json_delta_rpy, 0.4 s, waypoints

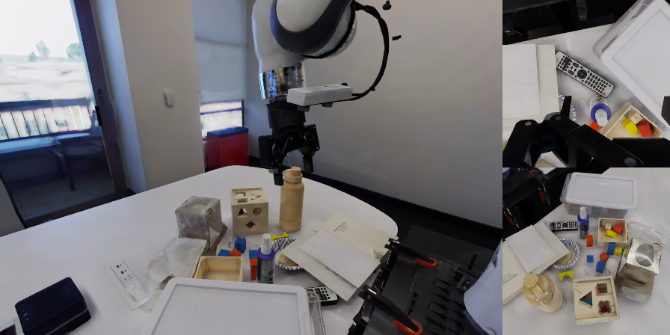R 388 97 383, -23 2 -97, 21 98 -3, 87. Camera 153 514 590, 61 -71 -36, -76 -65 -1

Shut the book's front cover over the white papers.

{"arm": {"position": {"x": 14.9, "y": -87.4, "z": -144.9}, "rotation": {"roll": -12.6, "pitch": -1.7, "yaw": 8.5}, "grip": 1.00}}
